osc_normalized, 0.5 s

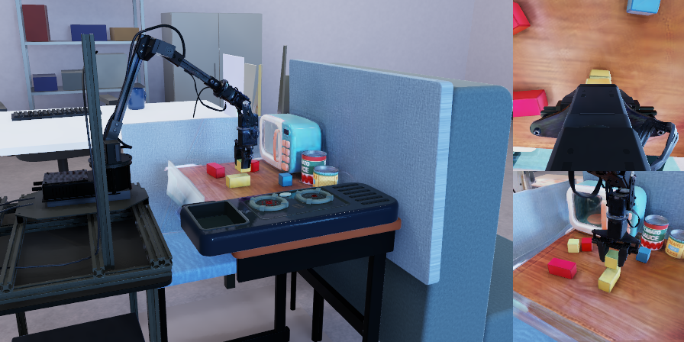R 342 48 62, 0 1 -100, 12 -99 -1, 29. Camera -51 -1144 421, 32 90 -29, 94 -34 0

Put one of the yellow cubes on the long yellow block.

[0.004, -0.003, -0.039, -0.021, -0.017, 0.025, 1.00]
